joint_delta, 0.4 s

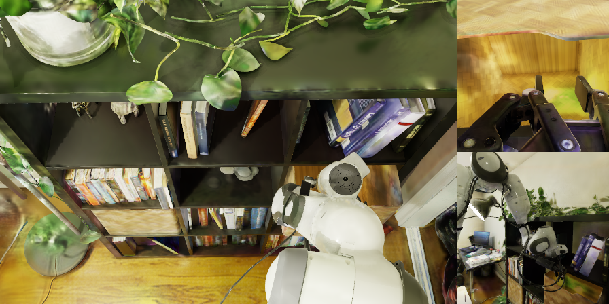R joints -15 16 -3 -139 4 177 -11, 546 -187 330, 32 -12 -94, 21 98 -5, 40. Camera 76 118 1518, 45 -2 -89, -5 -100 0

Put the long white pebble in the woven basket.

R500402595438607455409460
